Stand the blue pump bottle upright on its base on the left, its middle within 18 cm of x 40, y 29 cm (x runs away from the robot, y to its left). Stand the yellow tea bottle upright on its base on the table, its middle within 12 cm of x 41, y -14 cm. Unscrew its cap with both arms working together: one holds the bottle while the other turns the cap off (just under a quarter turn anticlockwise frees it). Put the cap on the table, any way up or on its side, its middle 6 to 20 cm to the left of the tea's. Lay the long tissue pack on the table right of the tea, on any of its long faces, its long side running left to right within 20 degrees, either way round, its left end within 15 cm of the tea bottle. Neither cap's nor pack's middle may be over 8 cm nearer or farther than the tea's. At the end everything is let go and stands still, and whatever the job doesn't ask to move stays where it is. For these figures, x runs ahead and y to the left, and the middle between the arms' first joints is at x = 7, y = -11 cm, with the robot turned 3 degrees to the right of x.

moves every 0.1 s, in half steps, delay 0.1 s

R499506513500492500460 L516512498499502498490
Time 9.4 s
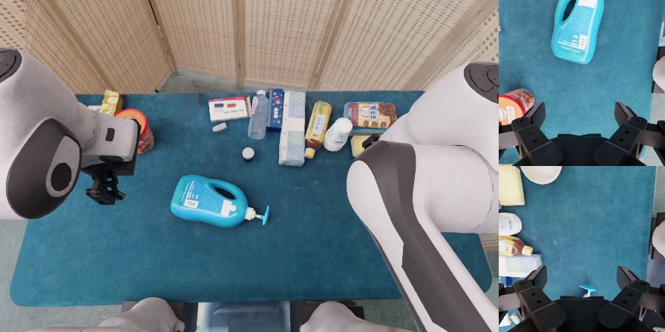C569 R561634290500600500496500400085e558550171 L434634293499600501499501400085e433550174

R497514527500484500460 L535524498499504498490
R495526544500472500460 L560540495499506496492
R494536558498464501469 L581554493500508494500
R498536556497464499478 L577556495500508494500
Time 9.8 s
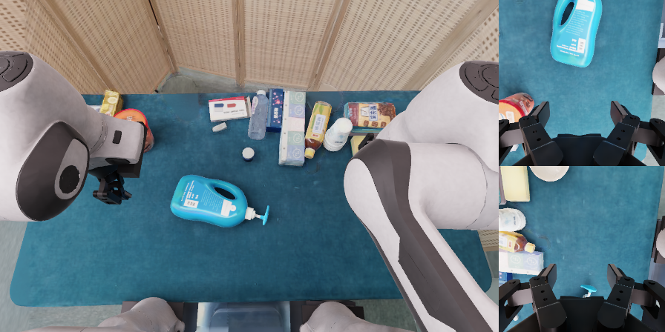C569 R560635293500600501503501400058e558549173 L438636293499600501497501400075e433550174

R498540558496464500488 L580560496500508494500
R501540559497462497500 L580562498498506494500
R501542561497460497500 L585564498497506493500
R501544561497458497500 L588568497497506493500
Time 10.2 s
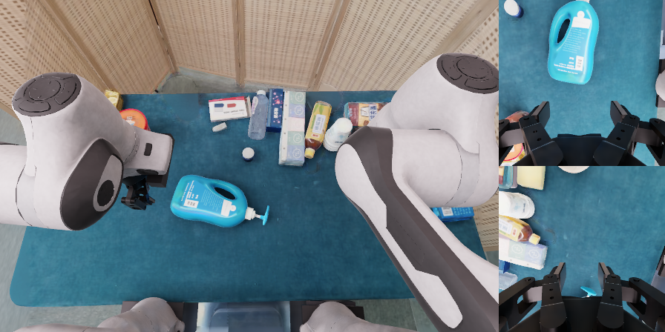C569 R559640300499600501520502402041e560546183 L449643292502600501492501400074e431549176

R501548561497458497500 L588570497497508493500
R501548561497458497500 L586570496498508494500
R501552559497458497500 L588570495498506494500
R501554559497458497500 L588572495497506493500
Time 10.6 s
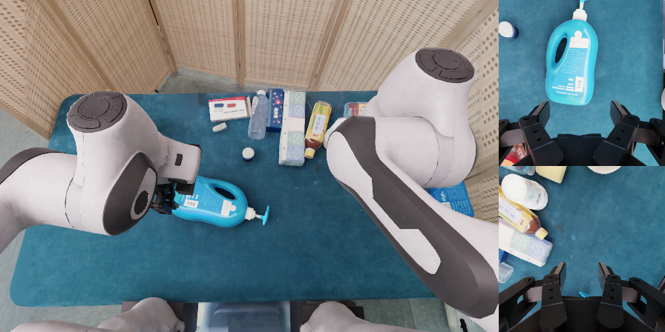C569 R558646308499600501539501408041e561543194 L461651291505600500487501401074e431547181

R502556557497458497500 L588572495497506493500
R503558554497458497500 L586574496497506493500
R502560552499458496500 L586574496495508493500
R502560551499460496500 L586574496495508493500
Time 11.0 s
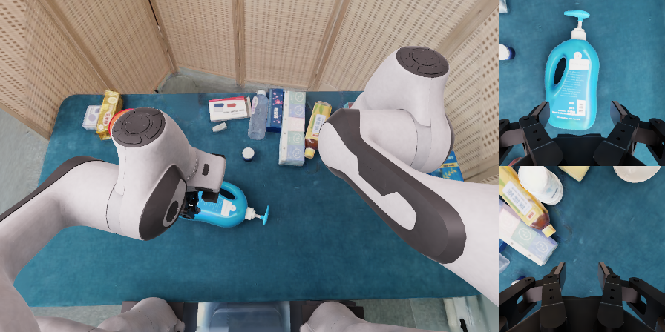C569 R557653315499600501556501417041e561542205 L472659290508600500482501402074e431545189

R503564548499458498500 L586576496495508493500
R502566544497458499500 L586578496495506493500
R503566542497458499500 L586578496496506495500
R500572540497458499500 L585580498496506495500
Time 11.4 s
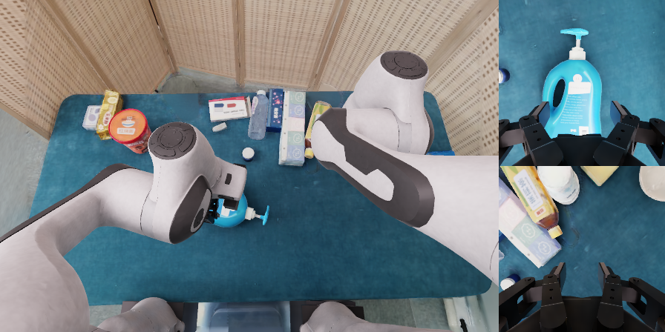C569 R557661320500600501571501429041e560542215 L483668288511599498478501402074e434543199

R498578539497456499500 L585580500495506493500
R497572533498460501500 L575572502495506493500
R496572529498464501500 L561564503496504495500
R498568524498468501500 L549554505498504494500
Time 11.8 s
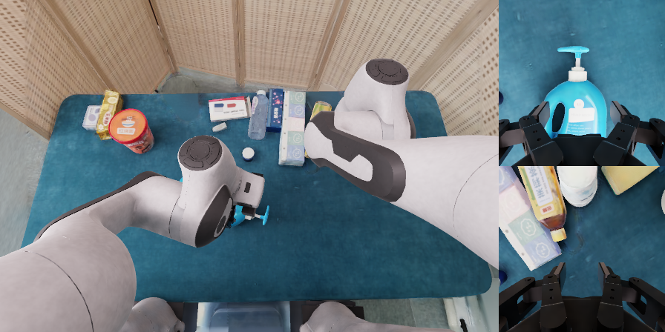C569 R557671325501600501584500445041e559543225 L493677287513599497474500403074e439542210

R497560520498470501500 L539546507
R498554518499474503500 L534538505
R497540514499482503500 L527530505
R496534512501486502500 L521520505
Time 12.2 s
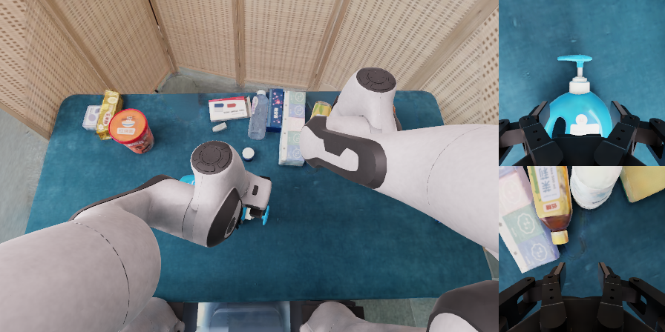C569 R557678327501600500590499457041e557545232 L497683287514599497474500403074e442542217

R498528511501488502500 L517514504
R497526510501488502500 L514512503
R496528508499488503500 L514510503
R496528508499488503500 L514510503
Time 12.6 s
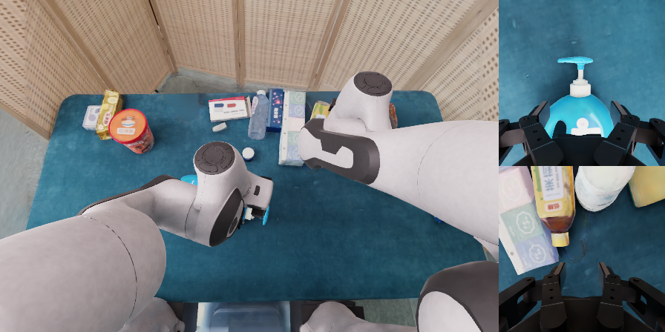C569 R557681327501600501593499462041e557546235 L498684287514599496474500403074e443543219

R496530508499488503500 L511510502
R496526508498492501500 L507508502
R496520506 L504506500
R496514506
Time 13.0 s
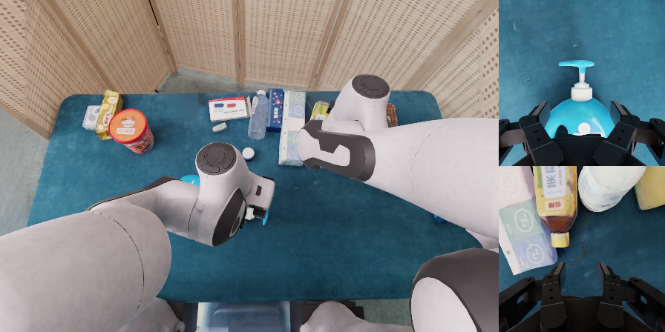C569 R557684328501600500594499466041e557547237 L499685287515599496473500404074e444543220

R496510506
R496508506
R495508504
R495508504
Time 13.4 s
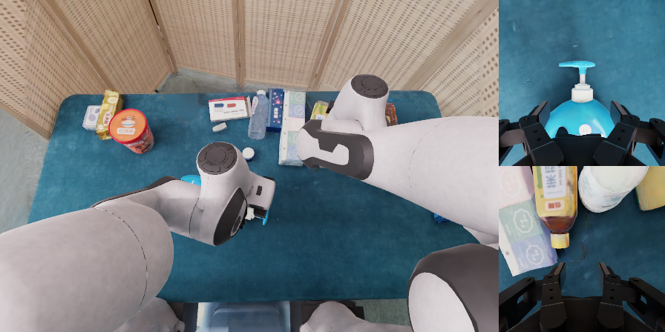C569 R557685328501600500594499467041e556547238 L500685288515599496473500404074e444543221

R496508501
R496506501
hold
hold
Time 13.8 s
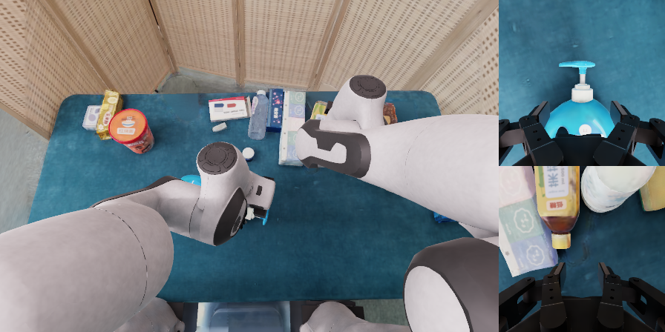C569 R557686328501600500595499467041e556548239 L500685288515599496473500404074e444543221

hold
hold
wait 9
R499514498 L499520496
R499530498 L502538495
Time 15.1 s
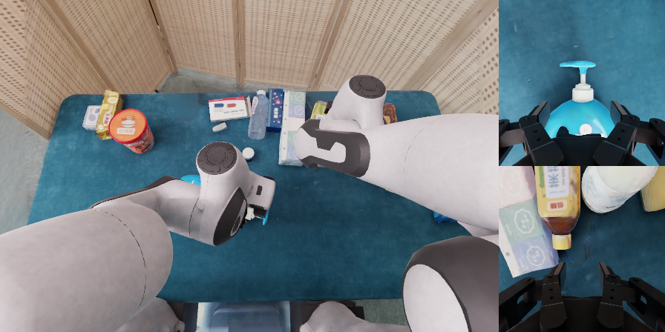C569 R556686329501600500595499467041e556548240 L500685288515599496473500404074e444543221

R497554497500502500500 L507560495
R496576495 L512582498
R493588494 L515590501
R494588496 L516588503
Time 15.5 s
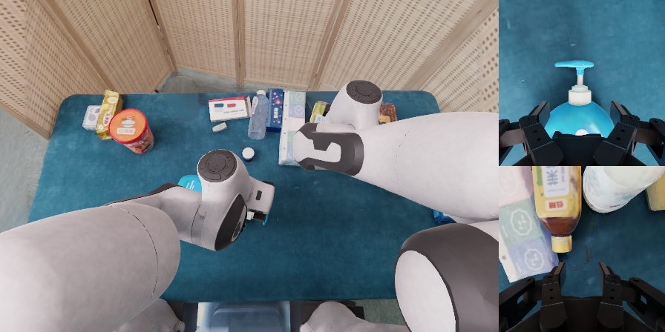C569 R556691329500600501594500466041e555550243 L500690286515599497473501404074e446544225

R495566498 L515568505
R491550503 L516554509
R486536509 L518542513
R485524512 L518532515
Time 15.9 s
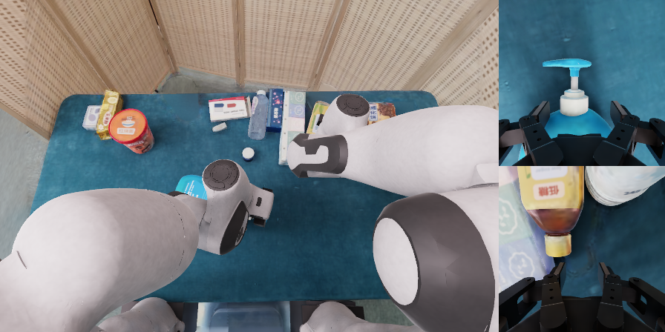C569 R555700327501600500594499467041e554553250 L500699285514599496473500404074e450547233

R482516515 L518524513
R480516514 L516518513
R478514515 L516516513
R475514514 L513514512
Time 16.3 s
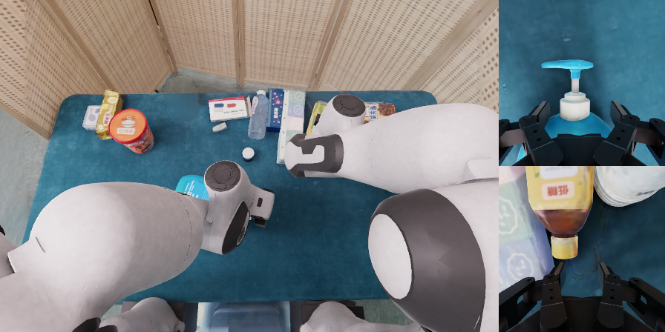C569 R553701329500600500595500468041e553554251 L500700285514599496473500404074e451548235

R475514514 L513514512
R475514514 L511514511
R479514512 L509512507
R485514510 L504508505
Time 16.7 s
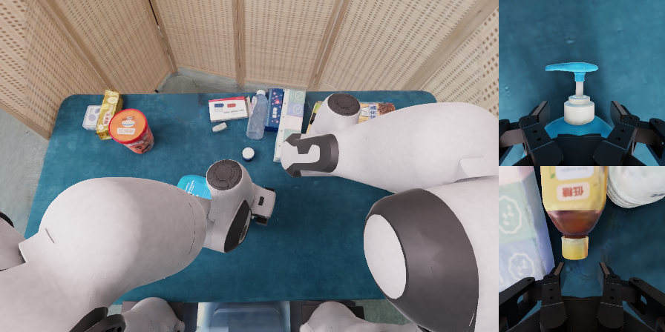C569 R550701330500600501595500468041e553555252 L502702286515599496473500404074e452548237

R489514506
R493514505
R493514505 L497496499
R495512504 L496494500
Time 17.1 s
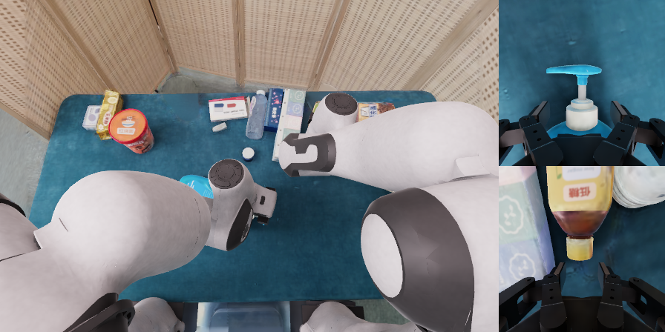C569 R549702330500600501595500468041e552555252 L502703287515599496473500404074e453549239

R495510504 L496494500
R498508501 L496494500
R500504500 L496494500
L496494500
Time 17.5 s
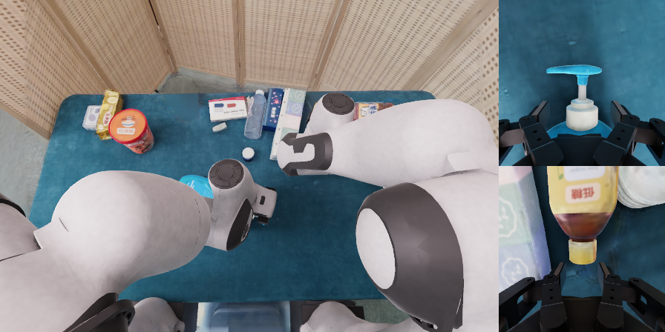C569 R548703331500600500594500466041e552556254 L502703287515599496473500404074e453549239

L496494500
R501496497 L496494500
R501496497 L497496497
R501496497 L497498497
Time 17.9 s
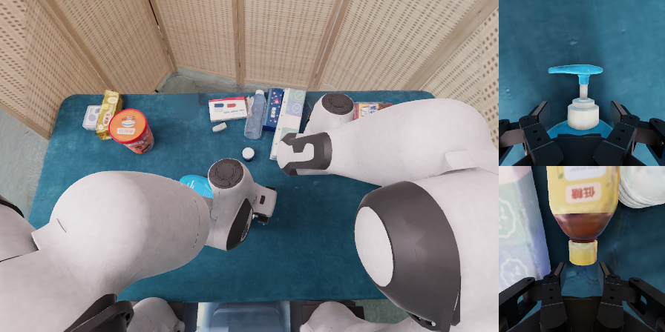C569 R548704331500600500594500466041e551556254 L502702287515599496473501404074e453549239

R501496497 L496500495
R501496497 L496500495
R501496497 L499500496
R501496497
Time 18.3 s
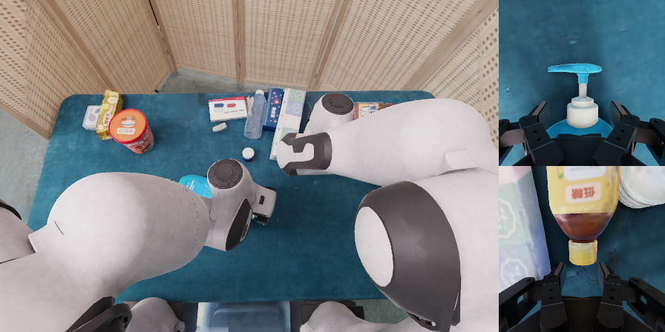C569 R548704331500600500594500466041e551556254 L502702287515599496473501404074e453549238

R501496497
R501496497
R504496505
R507496514
R512496526
R517496539
R519498544 L501500497498502501460
R522502543 L501500497498502501460
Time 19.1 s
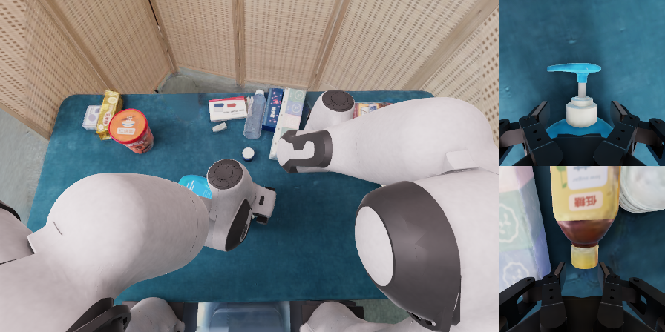C569 R548702333500600500594500466041e552556254 L502702287515599496473501404073e453549238

R520508531 L502500499498500501460
R517512522 L502500499500500500460
R513512512500498500460 L501500502500500500460
R512510508500498500460 L501500502500500500460
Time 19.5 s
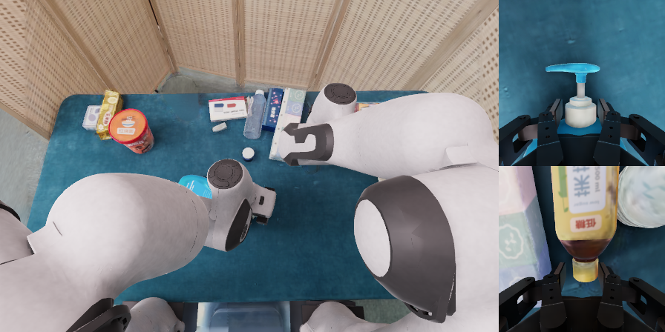C569 R549702337500600501594500465039e552557256 L502702286515599496473500404040e453549238

R512508508500498500463 L501500502500500500464
R512508508500498500472 L501500502500500500472
R510508509500498500472 L501500502500500500472
R510506509500498500472 L501500502500500500472
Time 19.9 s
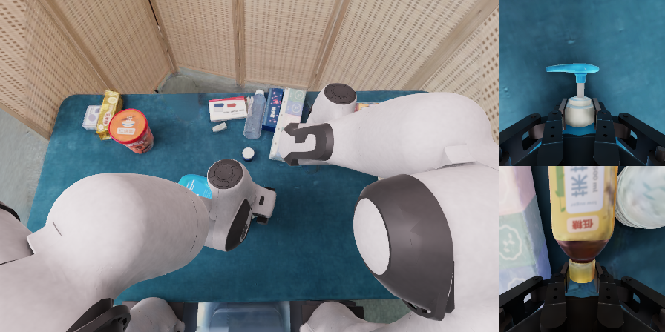C569 R550702337500600500594500465029e552558256 L502702286515599496473500404028e453549238

R509506507
R506506504
R503506503
R500506500
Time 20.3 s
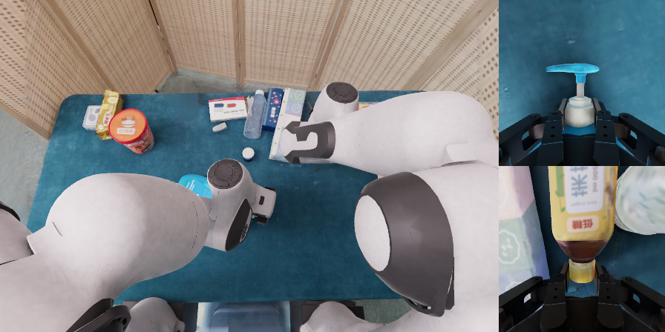C569 R551702338500600501594500466029e552558256 L502702286515599496473500404028e452549238

R499486498496500501490 L499484503497500493490
R498466494493500503490 L496470501495500487490
R499432496485500506490 L491442503492500473490
R497400497481502507490 L486420503491500465490
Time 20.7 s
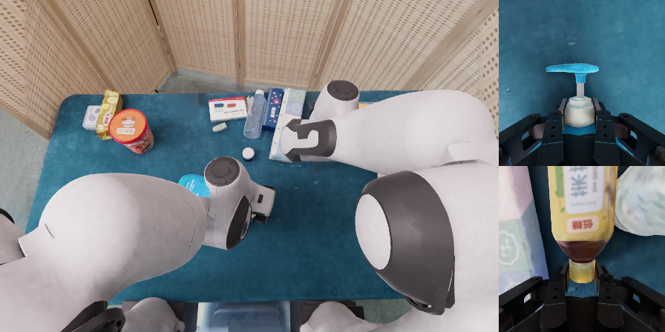C569 R551702338500600498594499467029e553558256 L502700287518598494473499404028e451548236

R496372501476502511490 L478398504490500457490
R495354504471502513490 L472386506491500452490
R495354508466502517490 L463376509492500450490
R492360514462502518490 L455372510492500450490
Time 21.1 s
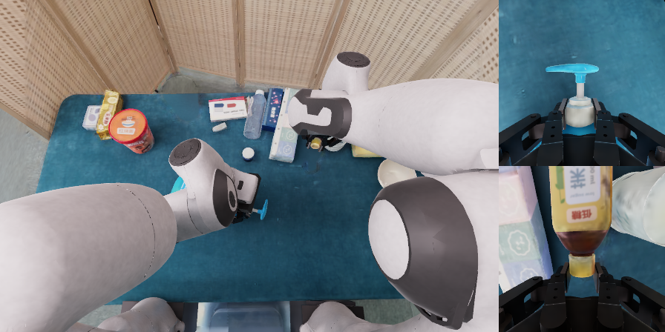C569 R553688339497599484594497467028e555556254 L500687288538592487472497404028e445544226

R489376517461502521490 L448378509493498452490
R485390523461502521490 L446384505493496453490
R481410524466502517490 L456404502494496460490
R480424531471502515490 L464422501496496465490
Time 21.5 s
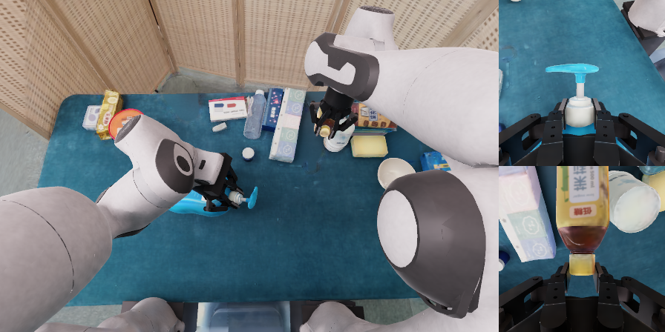C569 R556671341490593465594498466029e558557256 L492669290558579481472498404028e439542214

R476444528483500511490 L480454499498498477490
R473458521493500509490 L493478498500498487490
R473468514498500507490 L501494497500498494490
R472470506500500506490 L506500498
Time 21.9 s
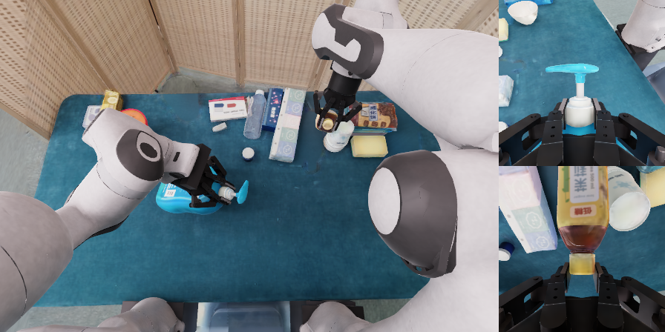C569 R556666344487589456594497466028e559562262 L488661290566572480472499404028e436542210

R473470502500500506490 L506500498
R473470502500500506490 L504500500
R477472500 L504500500
R485478499 L504502500
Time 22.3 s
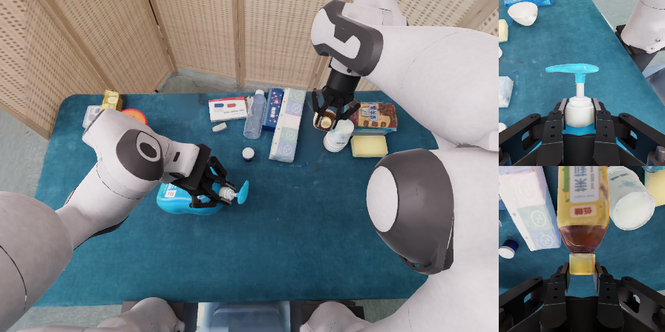C569 R554665344485588455594499467028e559563263 L489661290567572480472499404028e436542210

R493484498
R498490494
R500494494
R500496494
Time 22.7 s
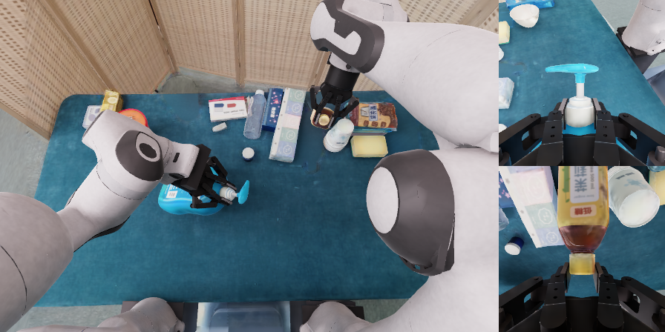C569 R553663345484588456594500467028e559562262 L489661290568571481473500404028e436542210

R500500494
R500502494
R502502493
R502502493
R502502495
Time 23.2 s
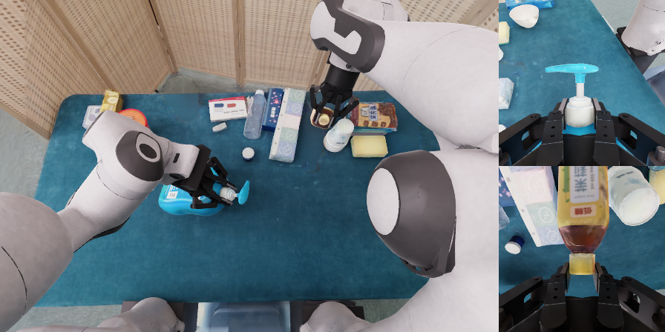C569 R553662345484588456594500467028e558562262 L489661290568571481473500404028e436542210

hold
hold
hold
hold
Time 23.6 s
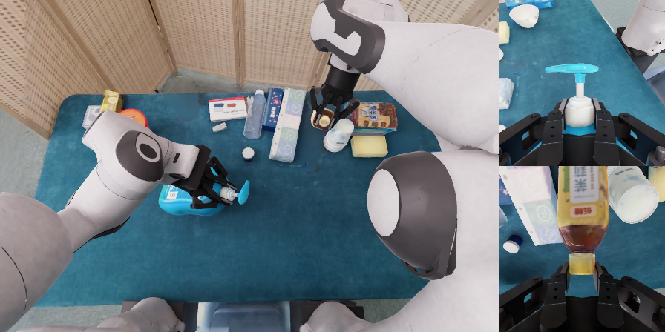C569 R553662344484588455594500467028e558562262 L489661290568571481473500404028e436542210

R500502504
R500502504
R500502504
R501502504
R501502502
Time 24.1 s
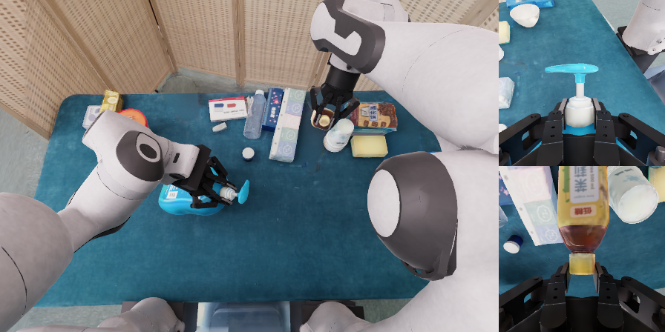C569 R553662344484588456594500467028e558562261 L489661290568571481473500404028e436542210

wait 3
R494480500499504503490 L487482499498502494490
R489458500495508504490 L475466496495504487490
R473422491490514508490 L448440492491508476490
R461392482483518513490 L425416487488510468490
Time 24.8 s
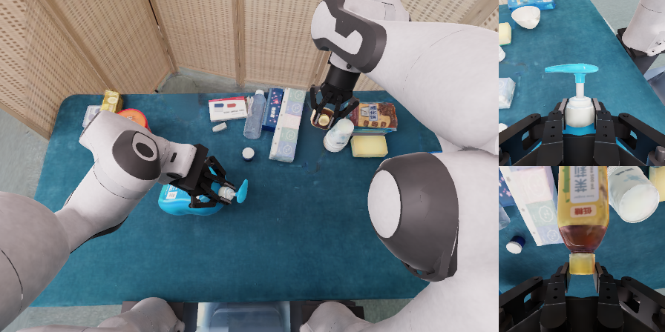C569 R552661344483588456593500464028e558561261 L488660290570569480473500404028e435542210

R452384473482518515490 L408414487487512466490
R448392468482518515490 L401418486488510468490
R446406465482518515490 L404428482487512471490
R462438473485512510490 L434450484490512478490
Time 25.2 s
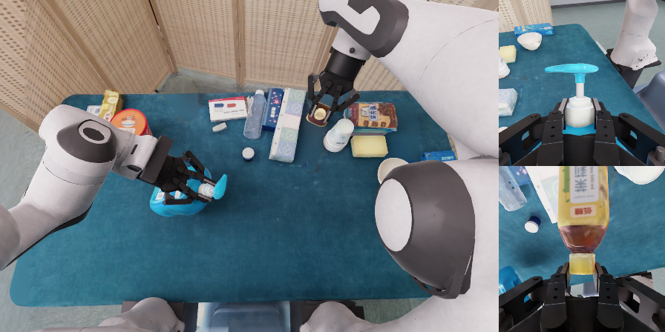C569 R545646340473583452590504456028e558558257 L476650289580555476471499404028e432542210

R458448469485512510490 L435460486488514479490
R449454461483514513490 L429466486487514477490
R437450451480518516490 L413464485485516471490
R450458457483514513490 L426472489487514477490
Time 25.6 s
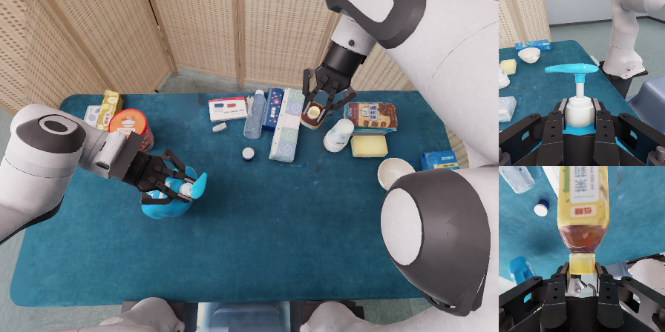C569 R538639336465579449586505449028e558556255 L467644288585545472468499405028e430542213

R448460447483514513490 L418474492487514477490
R444462440481516513490 L416476491486514475490
R434460431480518516490 L404472489484516470490
R448468440483514513490 L420478491486514475490
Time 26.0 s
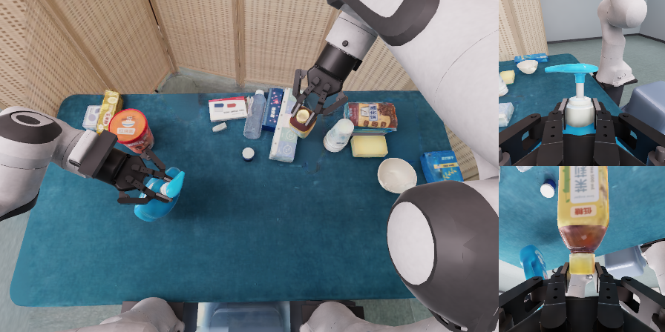C569 R530634331456573447581506442028e558554251 L456641287588534468466499406028e427543222

R445474437481516513490 L414482493486514475490
R441478432480518514490 L410484493485516471490
R430482426478522517490 L399482493484518468490
R446486441483516513490 L417486495486516475490
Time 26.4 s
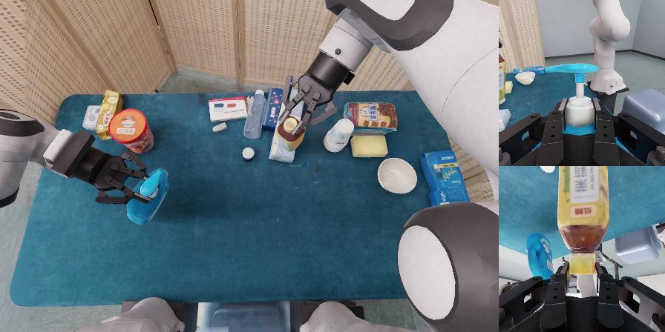C569 R521631323447566446575506434028e558551246 L446639286591522464463499407028e423546233

R444496440483516513490 L411494497486514473490
R442504441484520514490 L408496498485516471490
R431510436480524516490 L398496495485516465490
R432528431480524516490 L395506499485516465490
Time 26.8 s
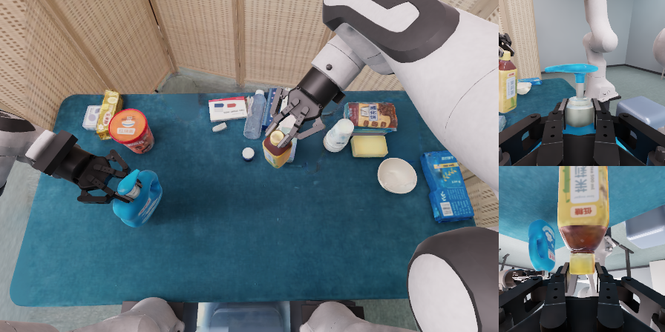C569 R513631315438557446569505428028e558548241 L435640287591509460460499408028e417551245

R434542433478524517490 L398514502485516465490
R440548437480524516490 L405518503486516467490
R451558448482522515490 L422522501488514473490
R461560459486518514490 L437520502490514478490
